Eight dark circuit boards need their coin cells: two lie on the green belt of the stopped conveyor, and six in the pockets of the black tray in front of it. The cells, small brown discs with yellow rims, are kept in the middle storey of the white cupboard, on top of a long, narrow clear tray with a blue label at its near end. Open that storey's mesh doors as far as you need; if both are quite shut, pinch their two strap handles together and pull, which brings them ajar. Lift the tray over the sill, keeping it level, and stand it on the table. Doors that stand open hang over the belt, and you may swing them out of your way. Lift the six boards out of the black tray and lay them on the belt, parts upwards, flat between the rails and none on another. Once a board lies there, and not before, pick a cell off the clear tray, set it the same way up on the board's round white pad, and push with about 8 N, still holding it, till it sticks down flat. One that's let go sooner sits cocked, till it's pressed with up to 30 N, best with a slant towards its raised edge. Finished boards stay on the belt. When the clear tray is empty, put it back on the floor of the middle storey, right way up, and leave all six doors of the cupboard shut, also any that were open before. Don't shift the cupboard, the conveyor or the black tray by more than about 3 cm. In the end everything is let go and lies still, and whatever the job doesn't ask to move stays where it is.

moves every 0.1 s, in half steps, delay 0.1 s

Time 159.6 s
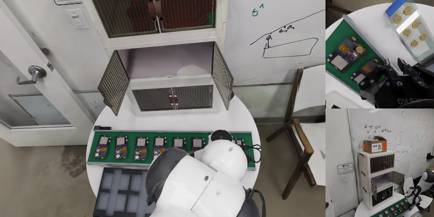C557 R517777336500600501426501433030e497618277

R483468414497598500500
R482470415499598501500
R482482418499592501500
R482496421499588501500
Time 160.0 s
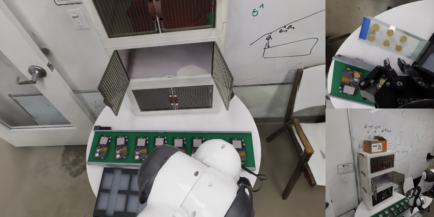C557 R516778326500600501403500476030e494615278

R485504441499560501500
R487508462499536501500
R488504480499518501500
R491498489499510501500
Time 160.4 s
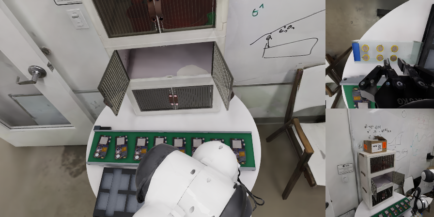C557 R515780318500600500400500505030e493615278

R491494492500506500500
R494492494
R494492492
R493492490
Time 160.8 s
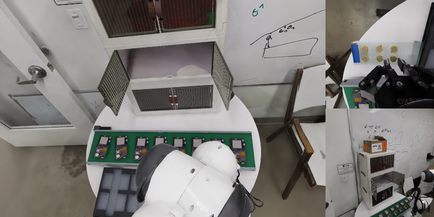C557 R515781318501600500400501507030e493616279

R494492492
R496492493
R497490494
R500490497
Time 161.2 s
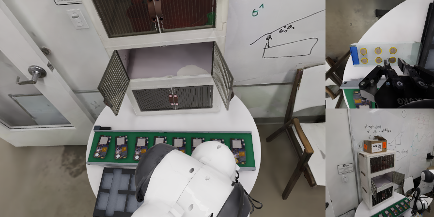C557 R514781317500600500400500509030e493616279

R500490497
R500490500
R500494500
hold
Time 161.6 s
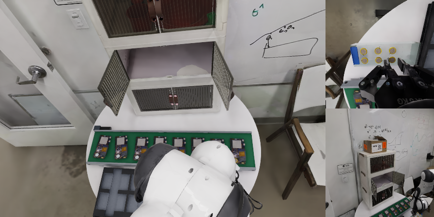C557 R514780317500600500400500509030e493615279

hold
hold
hold
hold
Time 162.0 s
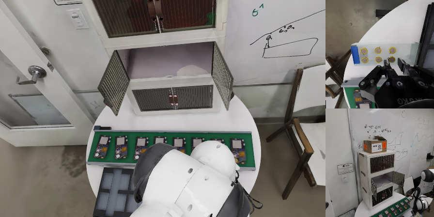C557 R514780317500600500400500508030e493614279

hold
R500508500
R500516500
R499522499
R499528499
R500528500
R501524501
R506520506
R507518507
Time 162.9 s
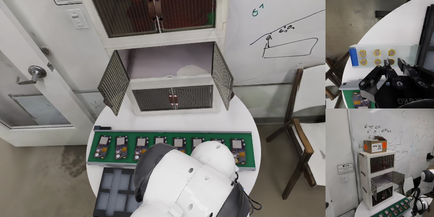C557 R513781316500600500400500508030e493615279

R507518507
R506518508
R506516508
R506514508
R503508506
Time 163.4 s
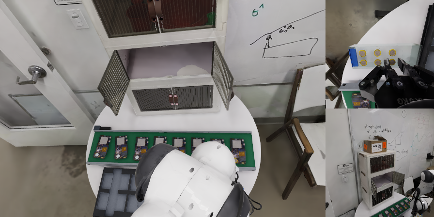C557 R513782316500600500400500508030e493616279

R503506503
R501504501
R500504500
R500504500
R500504500
R500504500
R500504500
R500504500
R500504500
R500504500
R500506500500500500470
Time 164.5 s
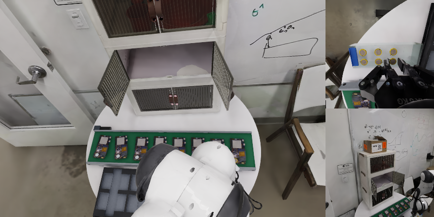C557 R514782317500600500400500508030e493617279

R500506500500500500470
R499506499499500501473
R499506496499500501481
R499506496499500501481
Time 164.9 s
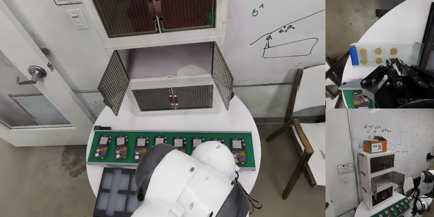C557 R514782317500600500400500508020e493617280

R499506496499500501481
R494468503499492501490
R492430509499484501490
R479422533499456501490
R464420552499432501490
R450430563496414501490
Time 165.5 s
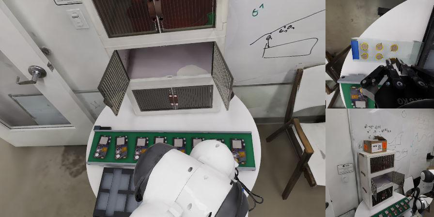C557 R514779321501600502400501496020e492615279

R447446566496406501490
R449458567494402500490
R454466567494400500490
R460468567496398499490
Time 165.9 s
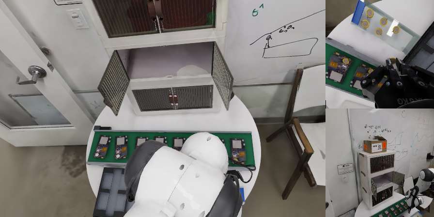C557 R506775332500600502413501451020e489612280

R463474570496398499490
R466478570496398499490
R466482573496400499490
R469496570497404497490
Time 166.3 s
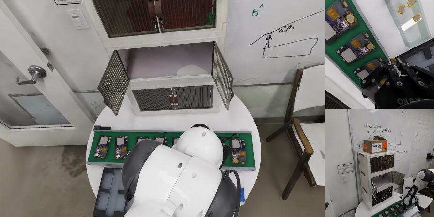C557 R498772343499600501448500415020e488614282

R473510568499408499490
R487520545499436499490
R500528525499462499490
R510518510499482499490
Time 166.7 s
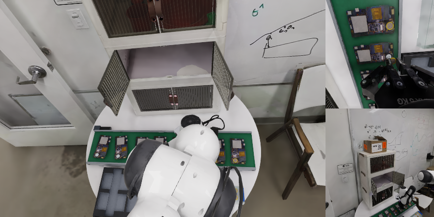C557 R493775352499600501486501401020e488619284

R513504504497490497490
R514490503497494497490
R513482501497496497490
R513480501
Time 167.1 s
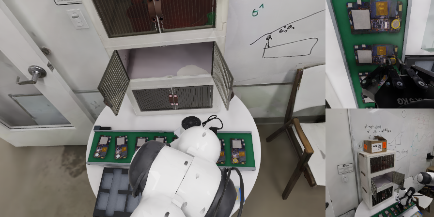C557 R493779353498600501491501400020e489623285

R511480500
R510480498
R507482498
R504486496
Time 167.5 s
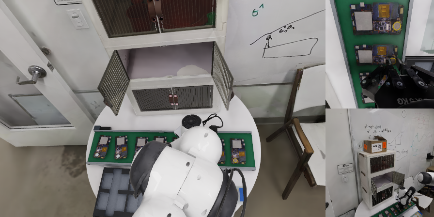C557 R494778354499600500492500400020e489623284

R501488496
R497492494
R494494494
R493498493
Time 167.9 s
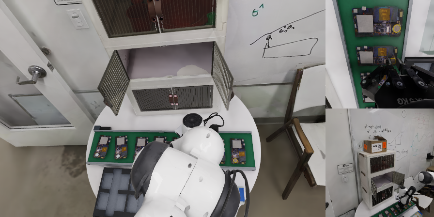C557 R495776354499600500493500400020e490622284

R494498494
R496498496
hold
hold
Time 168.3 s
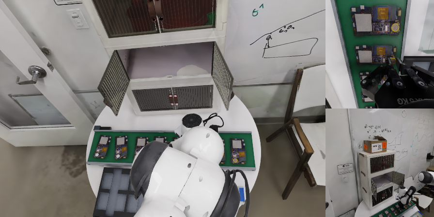C557 R494776353499600499492499400020e490622284

hold
hold
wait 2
R497512503501502499490
R494522503501506499490
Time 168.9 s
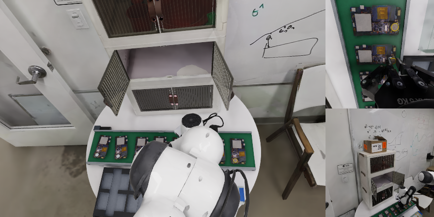C557 R494776353499600499492499400020e490621284

R497530503
R499536504
R501538504
R504536507
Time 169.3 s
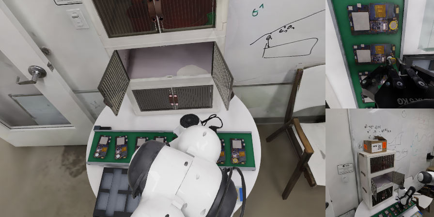C557 R493777352500600498490498401020e489621284

R506532511
R506530511
R506532511
R504534510
R504534510
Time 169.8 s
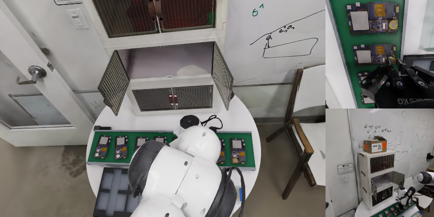C557 R493778352500600499489499401020e489622285

R504534510
R503532508
R504532507
R503530508
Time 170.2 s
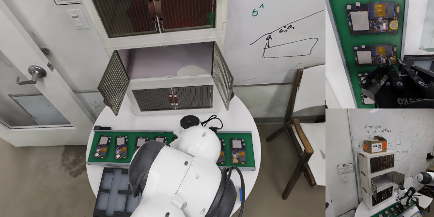C557 R493779352500600499489499401020e489623285

R504526510
R504524510
R503520508
R503516508
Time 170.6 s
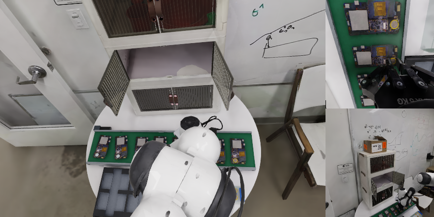C557 R493780352500600499489499401020e489624285

R503516508
R503516508
R503516508
R503516508
R503516508
R503516508
R503516508
R503516508
R503516508
R501508504503500500514
R500500500503500500511
R500500500503500500511
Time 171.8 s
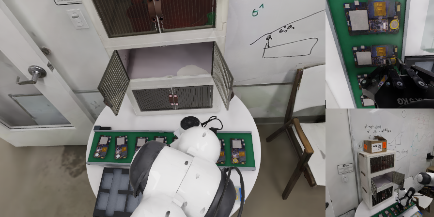C557 R493780352500600499489499401023e489624285

R499500504
R506468491503512500500
R512436479503526500500
R525436452501552501500
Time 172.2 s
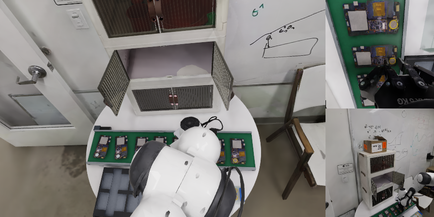C557 R493780352500600500487500401031e489623285

R535440420499572501500
R539454399499586501500
R538466386500594503500
R533472385500596503500
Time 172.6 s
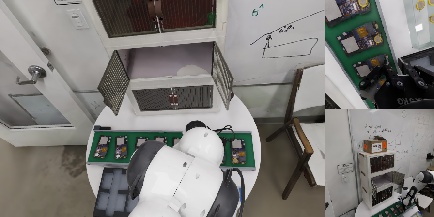C557 R499776345501600500455501411031e489618283

R532474386499598504500
R531474391499598504500
R531472393500598503500
R531472393500598503500
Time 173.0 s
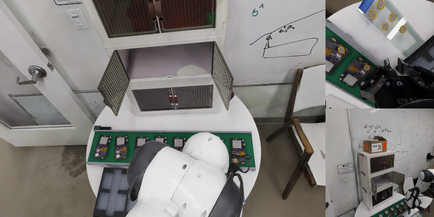C557 R506777330501600500418501443031e490614280

R531472393500598503500
R528486399500594503500
R525498405500588503500
R513508432500560503500
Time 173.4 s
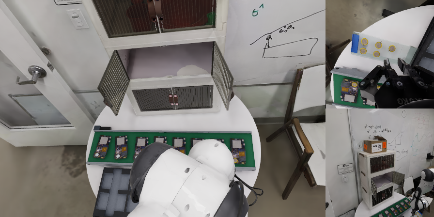C557 R513778316501600500401501487031e492613278

R501514459500536503500
R494510480500518503500
R490504490500510503500
R491498494500506503500
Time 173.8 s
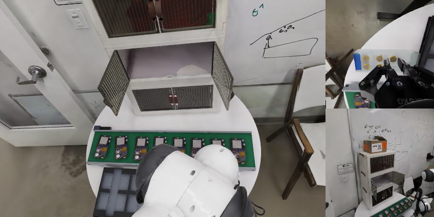C557 R514780310501600500400501505031e494614277

R494494497500506503500
R494494497
R494494497
R494494497
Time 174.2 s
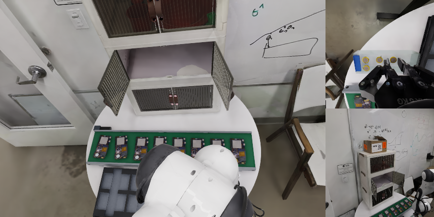C557 R514781310501600500400501507031e494614278

R493494499
R494494497
R496494496
R498494493
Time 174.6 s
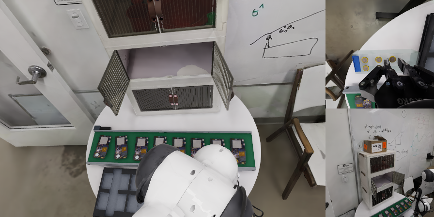C557 R514781310501600500400501509031e494614278

R500494494
R500494494
R500494497
R499494499
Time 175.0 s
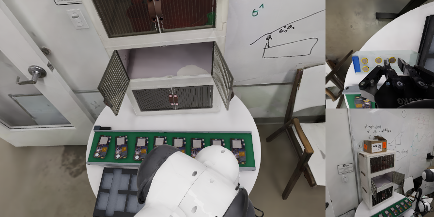C557 R514780310500600500400500508031e494614277

R500494500
hold
hold
hold
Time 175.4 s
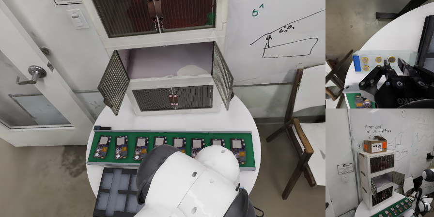C557 R513780310500600500400500508031e494613277

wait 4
R500508500
R500516500
R500522500
R500528500
R501528501
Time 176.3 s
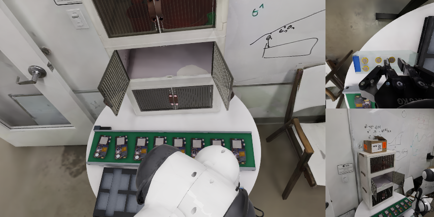C557 R513780309500600500400500508031e494613277

R503526503
R504522504
R506520508
R506520508
